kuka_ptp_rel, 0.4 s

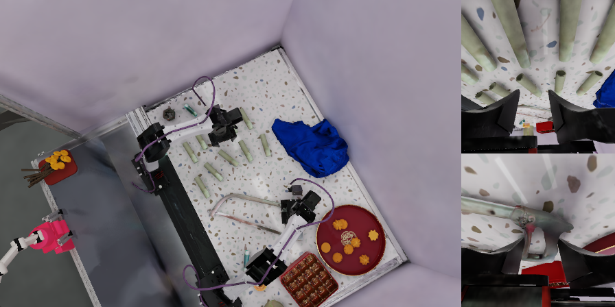R joints 15 132 106 -61 1 -45, 421 -218 17, 4 -1 -100, 86 -50 4, 69. L joints -6 106 80 -61 0 -86, 345 230 78, 4 -1 -100, 98 -18 5, 58. Camera 219 -13 1434, 9 13 -99, 84 -54 0

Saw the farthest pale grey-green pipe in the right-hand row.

R: PTP_REL {A1 0.02, A2 -0.24, A3 0.02, A4 -0.26, A5 0.32, A6 0.38}
R: GRIP(30.1)
L: PTP_REL {A1 3.97, A2 -9.37, A3 -10.77, A4 -0.49, A5 -0.03, A6 1.53}
L: GRIP(58.4)
